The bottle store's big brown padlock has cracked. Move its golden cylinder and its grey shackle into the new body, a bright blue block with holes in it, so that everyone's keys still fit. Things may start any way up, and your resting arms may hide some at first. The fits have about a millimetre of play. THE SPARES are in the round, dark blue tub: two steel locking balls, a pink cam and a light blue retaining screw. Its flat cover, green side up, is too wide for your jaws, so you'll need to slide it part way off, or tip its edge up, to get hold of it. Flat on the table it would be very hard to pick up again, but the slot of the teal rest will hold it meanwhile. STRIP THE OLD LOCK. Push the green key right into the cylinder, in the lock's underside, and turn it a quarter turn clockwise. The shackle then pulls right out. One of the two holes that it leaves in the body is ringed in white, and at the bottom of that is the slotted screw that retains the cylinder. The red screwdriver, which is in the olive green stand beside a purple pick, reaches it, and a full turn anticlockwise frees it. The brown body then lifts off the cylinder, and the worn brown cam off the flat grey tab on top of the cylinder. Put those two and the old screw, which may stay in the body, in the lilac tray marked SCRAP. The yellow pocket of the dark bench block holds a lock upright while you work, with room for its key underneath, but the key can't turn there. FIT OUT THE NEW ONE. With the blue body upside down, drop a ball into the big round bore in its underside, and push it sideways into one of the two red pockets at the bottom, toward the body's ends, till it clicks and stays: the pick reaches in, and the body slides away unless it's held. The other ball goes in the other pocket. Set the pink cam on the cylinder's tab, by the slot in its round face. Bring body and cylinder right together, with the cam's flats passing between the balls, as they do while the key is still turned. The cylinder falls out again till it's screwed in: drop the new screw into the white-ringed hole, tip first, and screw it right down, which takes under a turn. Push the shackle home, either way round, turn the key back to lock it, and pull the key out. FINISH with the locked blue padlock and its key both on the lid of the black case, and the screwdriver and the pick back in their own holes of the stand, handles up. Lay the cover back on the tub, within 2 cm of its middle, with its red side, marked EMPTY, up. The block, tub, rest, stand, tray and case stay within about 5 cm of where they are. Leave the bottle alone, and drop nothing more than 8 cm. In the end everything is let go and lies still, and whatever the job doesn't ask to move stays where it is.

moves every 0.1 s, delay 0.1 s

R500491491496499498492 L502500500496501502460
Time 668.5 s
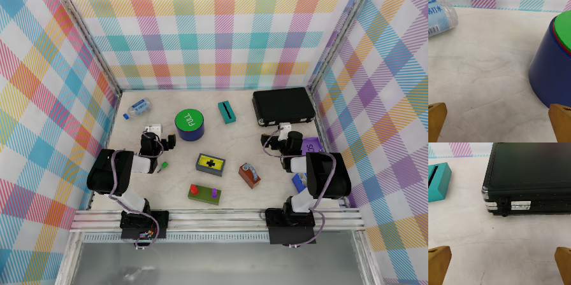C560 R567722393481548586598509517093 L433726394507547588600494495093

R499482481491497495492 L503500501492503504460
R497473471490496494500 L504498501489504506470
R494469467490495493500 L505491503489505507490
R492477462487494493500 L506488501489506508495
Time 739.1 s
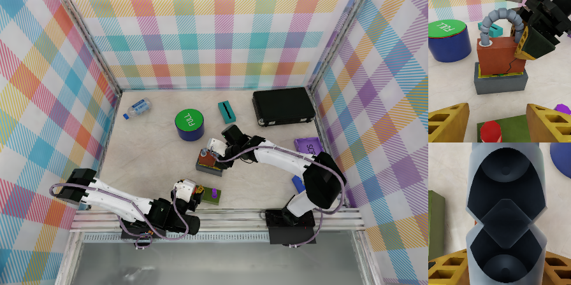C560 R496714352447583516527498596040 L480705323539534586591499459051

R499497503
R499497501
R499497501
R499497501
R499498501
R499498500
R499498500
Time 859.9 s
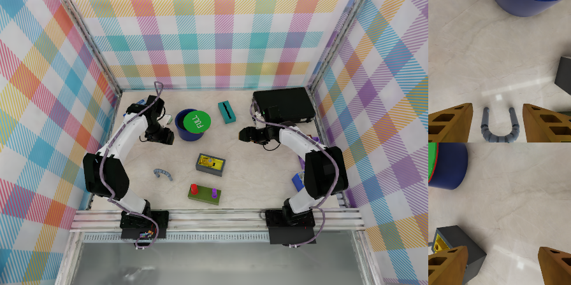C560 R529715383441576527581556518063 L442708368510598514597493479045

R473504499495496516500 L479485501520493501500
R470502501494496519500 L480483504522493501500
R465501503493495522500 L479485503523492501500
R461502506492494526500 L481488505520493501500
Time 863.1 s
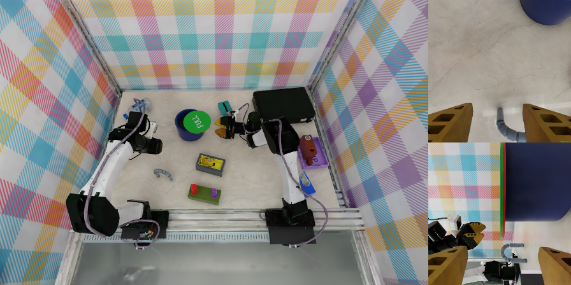C560 R496717400400500502500600501063 L432704363506593537599498488045

hold
hold
R491500501
R483500502501500499500
R478500503
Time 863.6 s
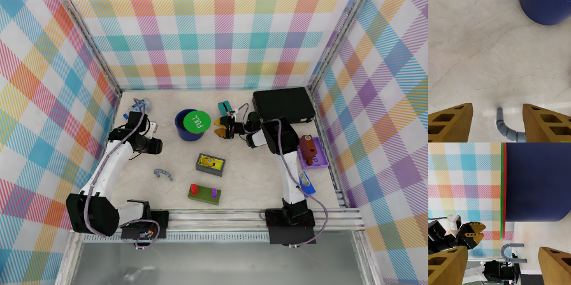C560 R494717400400500500500600503063 L432704363507592537599497488045

R484502503
R489506505498503498500
R492509507497504498500
R491508508497504498500
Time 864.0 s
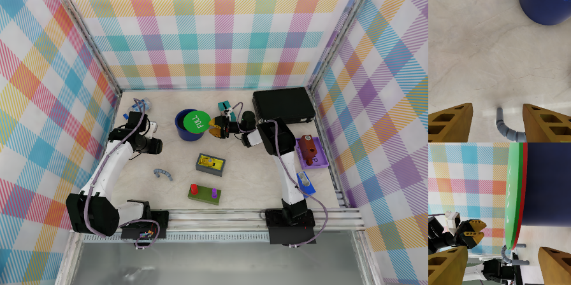C560 R489716399400499498499600505063 L432704363507592537599497488045

R490507506498504498500
R490506506498504498500
R491506506498504498500
R492506507498504498500
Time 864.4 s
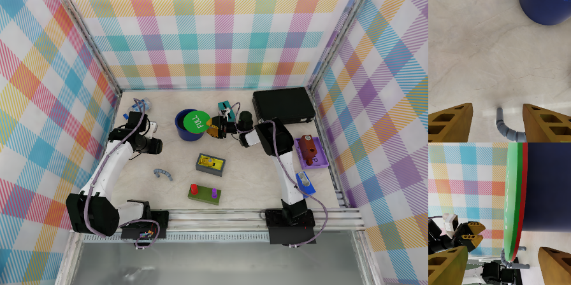C560 R485716399400499498499600505063 L432704363507592537599497488045

R494507507497504498500
R497507507497504498500
R499507506498503498500
R500507506498503498500
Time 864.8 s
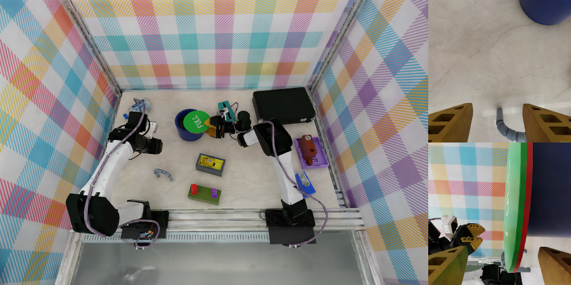C560 R484716399400499499499600504063 L432704363507592537599497488045

R500506506498503498500
R501505505498503498500
R501504503
R501502501
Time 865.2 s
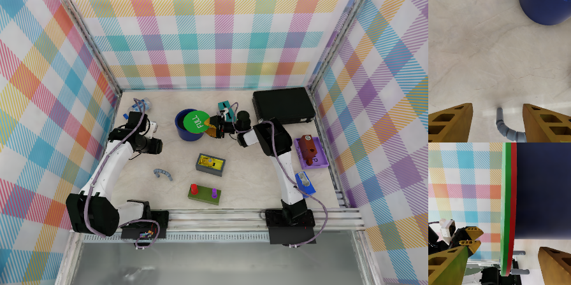C560 R484718400400501501501600502063 L432704363507592537599497488045

hold
hold
hold
hold
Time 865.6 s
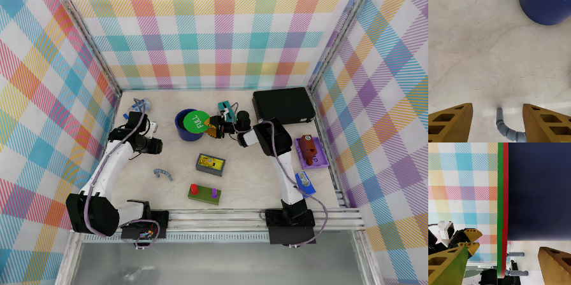C560 R484718401400501502501600502063 L432704363507592537599497488045

R500499499500500500460
R500499499500500500460
R500499499500500500460
R500499499500500500476
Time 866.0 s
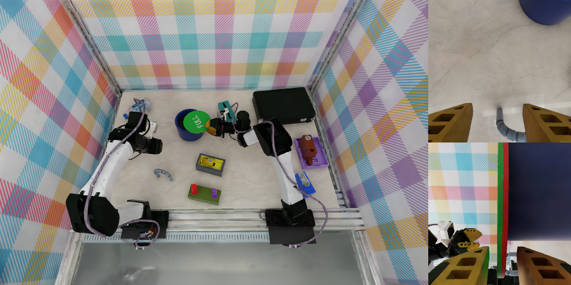C560 R484718401400501502501600502012 L432704363507592537599497488045

R500499499500500500488
R500500499500500500495
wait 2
R501485499
R501471499
R506459509503502498496
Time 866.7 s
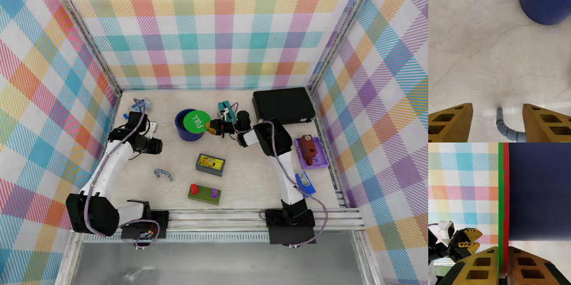C560 R484717400400502502502600501005 L432704363507593537599497488045

R511447519508504497496
R518447529513506494496
R523451537516508492496
R526460538515509491496
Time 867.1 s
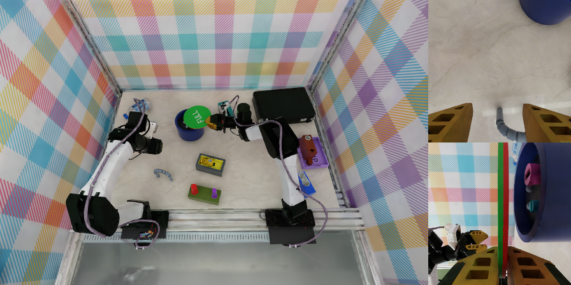C560 R486706405400508505508599507005 L432704362507593537599497488045

R529466536515510488496
R530468532515509485496
R524470525513507488496
R526467522514506485496
